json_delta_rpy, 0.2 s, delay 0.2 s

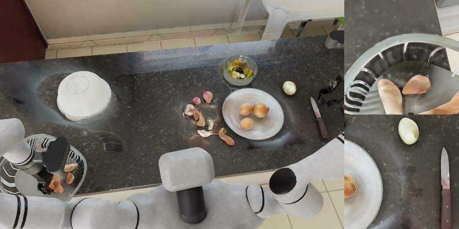R 273 -478 163, 0 -1 -100, -12 -99 1, 20. L 180 409 26, 0 0 -100, -98 22 0, 53. Camera -137 69 883, 52 -7 -85, -13 -99 0

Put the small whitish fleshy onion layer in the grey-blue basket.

{"left": {"position": {"x": 3.3, "y": -9.8, "z": 37.9}, "rotation": {"roll": 0.0, "pitch": -0.5, "yaw": 2.9}, "grip": 1.00}}
